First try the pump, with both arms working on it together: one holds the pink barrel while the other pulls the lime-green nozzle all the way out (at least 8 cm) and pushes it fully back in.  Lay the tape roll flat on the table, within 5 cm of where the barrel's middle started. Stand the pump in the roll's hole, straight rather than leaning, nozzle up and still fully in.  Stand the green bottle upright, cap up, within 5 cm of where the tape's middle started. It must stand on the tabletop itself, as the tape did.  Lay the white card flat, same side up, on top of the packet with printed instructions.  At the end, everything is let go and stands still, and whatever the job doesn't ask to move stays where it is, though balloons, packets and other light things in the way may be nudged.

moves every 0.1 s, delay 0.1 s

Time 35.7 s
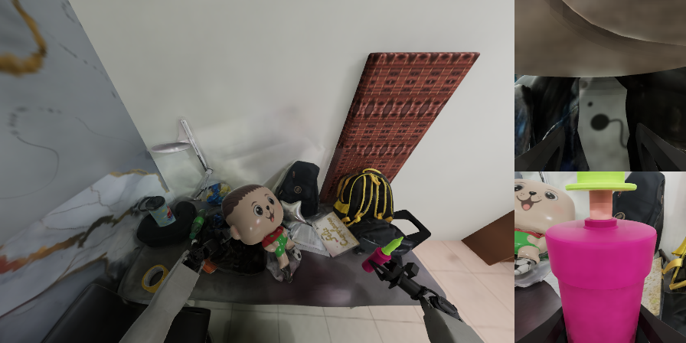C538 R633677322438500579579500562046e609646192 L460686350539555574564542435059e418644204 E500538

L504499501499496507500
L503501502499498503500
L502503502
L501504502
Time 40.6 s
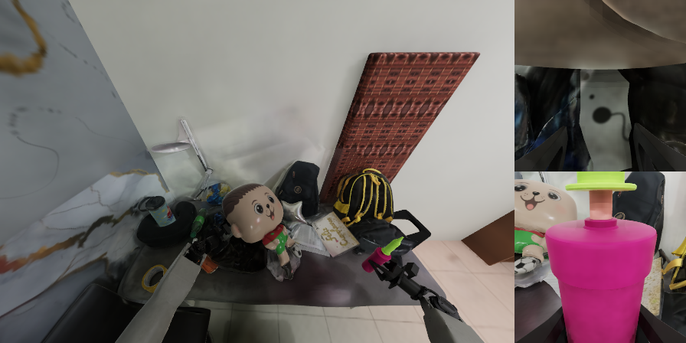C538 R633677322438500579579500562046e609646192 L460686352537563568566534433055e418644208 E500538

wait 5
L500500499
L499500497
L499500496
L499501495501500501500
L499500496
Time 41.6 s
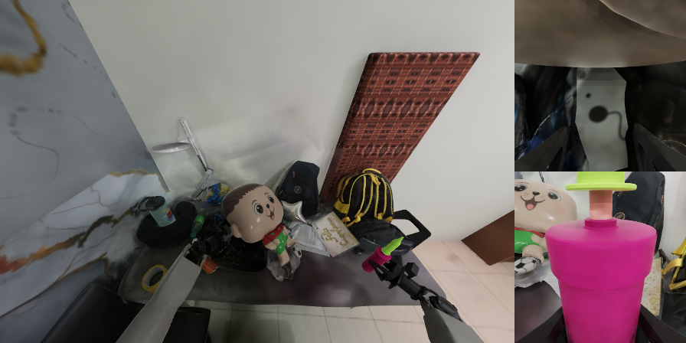C538 R633677322438500579579500562046e609646192 L460687351536563568566534433055e418644208 E500538

L499500497
hold
hold
L499499499500500500495
L500499499500500500495
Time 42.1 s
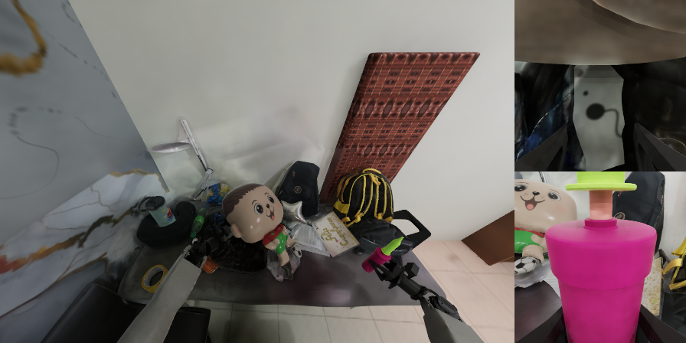C538 R633677322438500579579500562046e609646192 L460687350536563568566534433054e418644207 E500538

L500499500500500500494
L499499501500500500494
L499499501500500500494
L500498501500500500494
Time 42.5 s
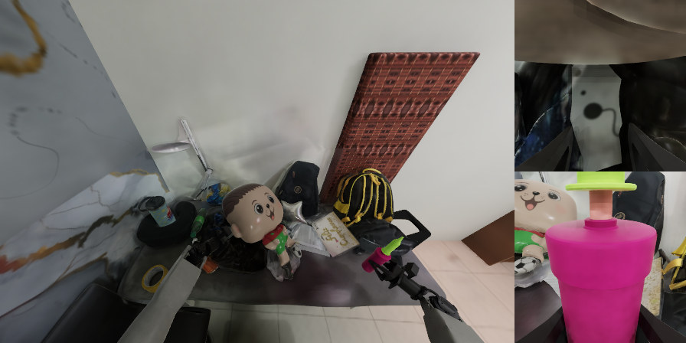C538 R633677322438500579579500562046e609646192 L460687350536564568566534433044e418644206 E500538

L500498501500500500494
L500498500500500500494
L500499500500500500494
L500499500500500500494
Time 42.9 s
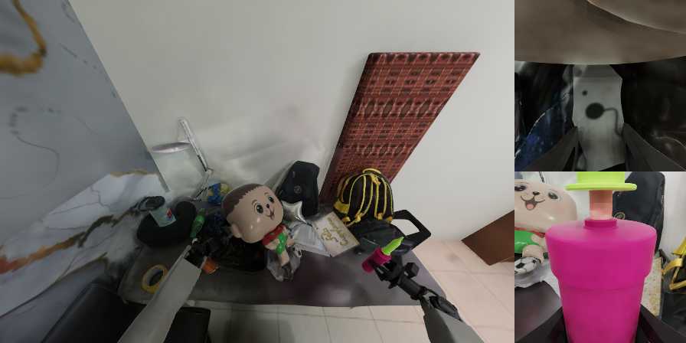C538 R633677322438500579579500562046e609646192 L460687350536563568566534433035e418644206 E500538

L500499500500500500494
hold
hold
hold
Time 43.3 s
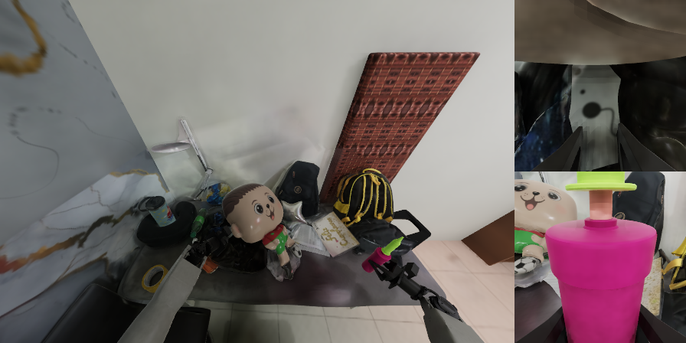C538 R633677322438500579579500562046e609646192 L460687350536563568566534433029e418644206 E500538

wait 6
L500497500
L501495499
L501494501498501498513
L502493503497502497513
L501495505496502497521
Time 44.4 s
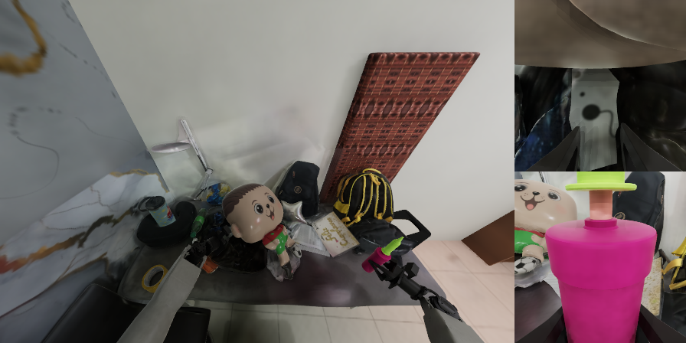C538 R633677322438500579579500562046e609646192 L461686349539564566566531431040e418644207 E500538

L499496508497502498514
L499501507498501499508
L499505505
L501506502
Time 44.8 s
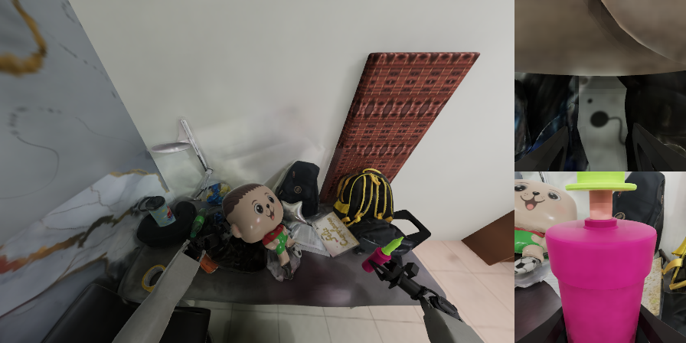C538 R633677322438500579579500562046e609646192 L460686352540565564565528430053e417644211 E500538

L501505501
L501501502
hold
hold
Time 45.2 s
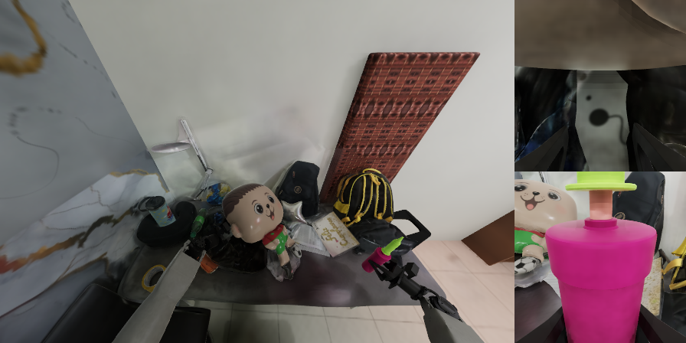C538 R633677322438500579579500562046e609646192 L460687352540566564565528430054e417644211 E500538

hold
L501500500500500500495
L501500500500500500495
L501500500500500500494
L500500500500500500494
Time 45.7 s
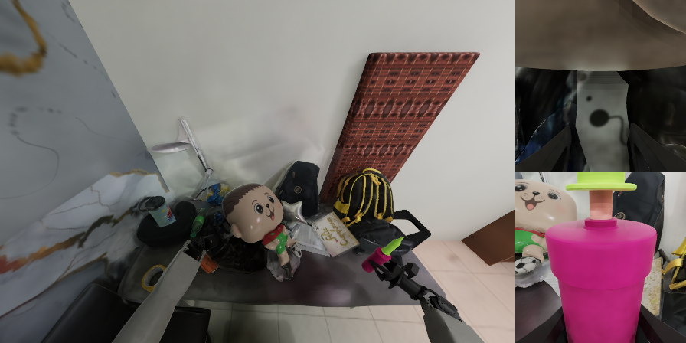C538 R633677322438500579579500562046e609646192 L460687352540566564565528430048e417644211 E500538

L500500500500500500494
L500499499500500500494
L500499499500500500494
L500499500500500500494
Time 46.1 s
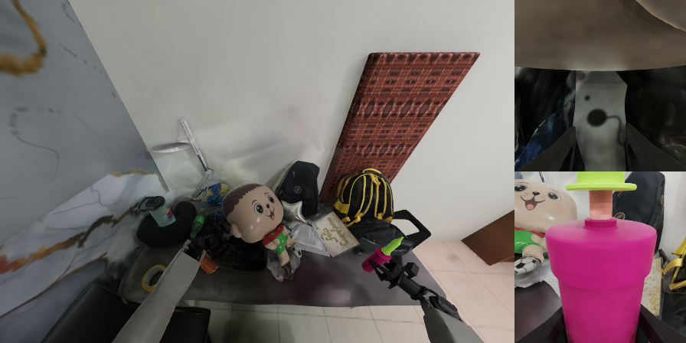C538 R633677322438500579579500562046e609646192 L460687353540566564565528430040e417644211 E500538

L500499500500500500495
L500499500500500500495
L500499500500500500507
hold
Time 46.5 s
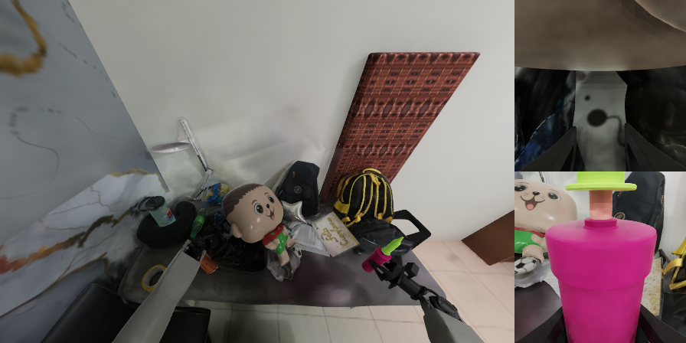C538 R633677322438500579579500562046e609646192 L460687353540566564565528430039e417644211 E500538

hold
hold
L497495496
L494492492
L488487484
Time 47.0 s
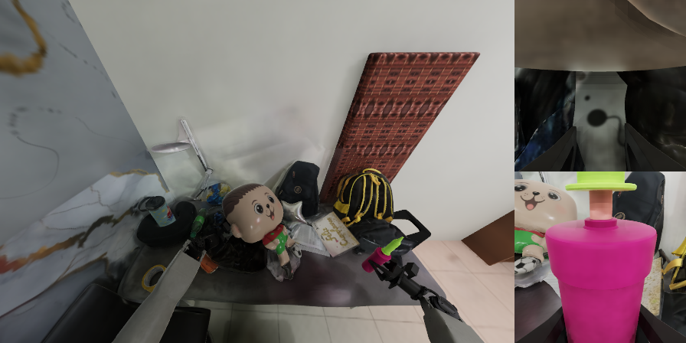C538 R633677322438500579579500562046e609646192 L460686352541565564565528430039e417643210 E500538

L483485478
L480483469498501500500
L481482462497502500500
L493484455495505500500
